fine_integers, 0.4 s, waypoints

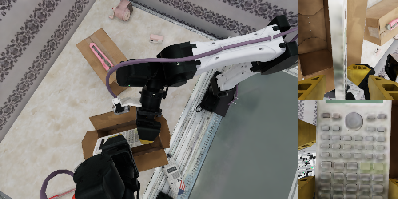R 196 16 285, -20 85 -50, 34 -41 -84, 77. L 224 77 330, 35 -40 -85, 59 -60 53, 45. Camera 171 6 767, 11 -17 -98, -89 -46 -2
19625,1577,28543,-20307,-4898,-90,7688,22432,7673,33014,24090,9754,2494,4528

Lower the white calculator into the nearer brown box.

19636,1585,28553,-20302,-4902,-99,3577,22797,7272,30761,24196,9824,2490,4624
